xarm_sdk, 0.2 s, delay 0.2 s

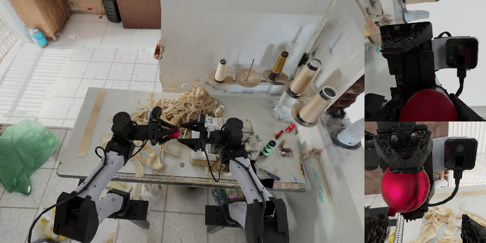R 237 -10 299, 8 100 -2, 99 -8 -6, 64. L 229 17 321, 9 -100 1, -3 1 100, 41. Camera -136 -28 1000, 52 3 -86, 7 -100 1
right.set_servo_cartesian([237.1, -9.5, 298.9, -104.9, -86.3, 10.4])
right.set_gripper_position(582)
left.set_servo_cartesian([228.9, 17.3, 320.8, 89.5, -1.6, 5.4])
left.set_gripper_position(367)

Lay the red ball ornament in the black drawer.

right.set_servo_cartesian([228.6, -59.9, 309.7, -98.7, -82.4, -7.1])
right.set_gripper_position(595)
left.set_servo_cartesian([225.8, 79.1, 282.7, 96.3, 5.6, 19.6])
left.set_gripper_position(272)
